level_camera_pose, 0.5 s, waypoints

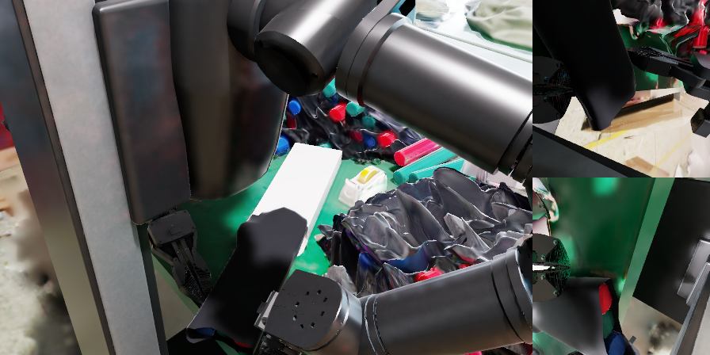R 18 691 570, -9 78 62, -87 -36 33, 0. L -113 698 633, 48 54 -69, -81 -2 -58, 0. Camera 716, 0 57 82, 100 0 0
R504673392491578562413464533000 L472675408548554431419498442000

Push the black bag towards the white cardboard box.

R501672391488577562413462531000 L473673406550553431419500441000
